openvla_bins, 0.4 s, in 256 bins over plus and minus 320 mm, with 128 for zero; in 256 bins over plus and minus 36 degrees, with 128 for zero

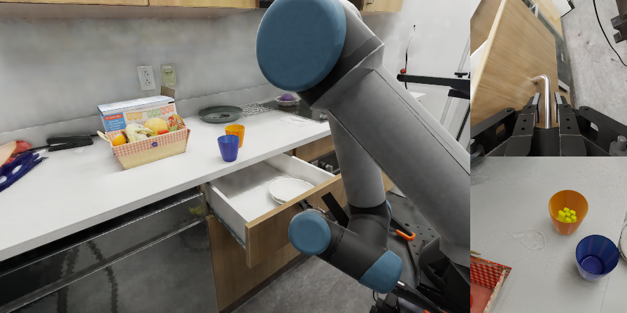R 245 188 693, 38 15 91, 48 81 -33, 18. Camera 583, -5 -89 -45

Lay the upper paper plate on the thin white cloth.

126 127 120 128 128 128 64
